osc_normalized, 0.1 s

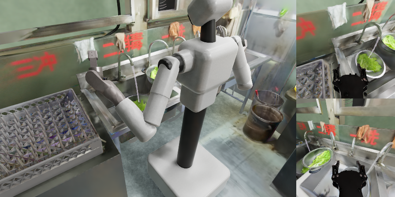R 367 -440 247, 89 37 -26, 39 -92 2, 70. L 382 448 223, 79 -28 -55, -36 -93 -3, 70. Camera -527 719 768, 65 -46 -60, -57 -82 0

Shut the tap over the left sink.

[0.000, 0.000, 0.000, 0.000, 0.000, 0.000, -1.00, 0.078, -0.002, -0.113, -0.025, -0.025, 0.046, -1.00]
